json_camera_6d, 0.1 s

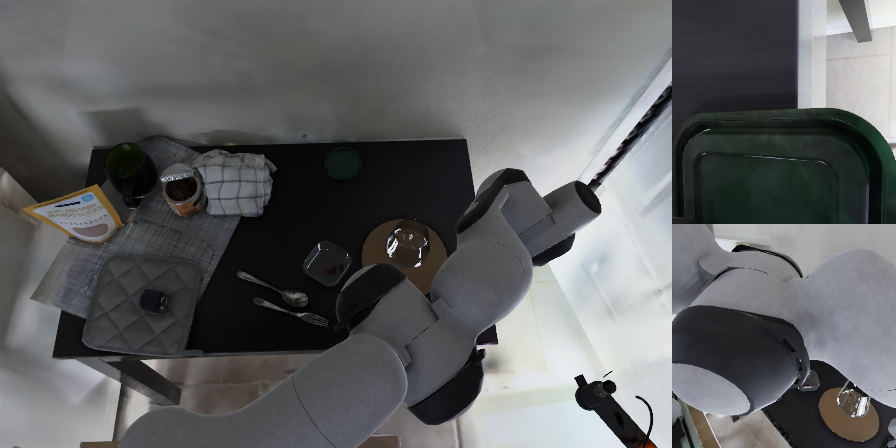R 323 80 1207, -43 45 78, 90 17 40, 76. Camera 1126, 0 -44 -90
{"arm": {"position": [0.323, 0.080, 1.207], "rotation": [-0.051, -0.876, 0.480, 0.902, 0.166, 0.399], "gripper": 0.076}}

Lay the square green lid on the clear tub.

{"arm": {"position": [0.325, 0.079, 1.217], "rotation": [-0.052, -0.896, 0.442, 0.891, 0.159, 0.426], "gripper": 0.078}}
